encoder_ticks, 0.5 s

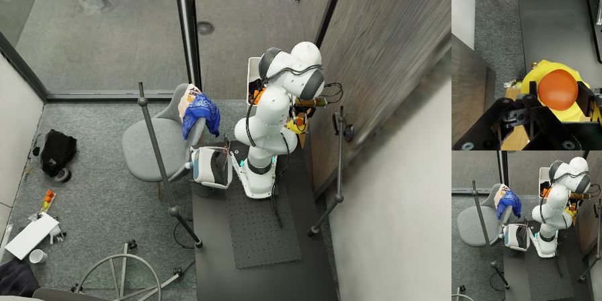R joints -23 -4 -18 -153 -19 127 -20, -236 -204 238, 6 42 -90, 99 -11 2, 41. Camera 224 604 1586, -4 -45 -89, -100 10 0
1789,2000,1841,303,1827,3491,1822,41

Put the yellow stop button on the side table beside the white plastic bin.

1800,2155,1857,393,1886,3579,1810,1
